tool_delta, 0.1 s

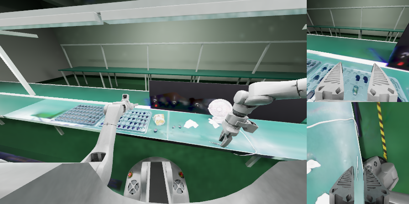R 462 534 380, 0 100 0, -37 0 -93, 38. L -219 459 748, -1 46 89, 100 -1 2, 119. Base. Camera 570, 0 50 87, 100 0 0

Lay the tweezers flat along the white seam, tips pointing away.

R497498499500500500495 L500500500 B500500500
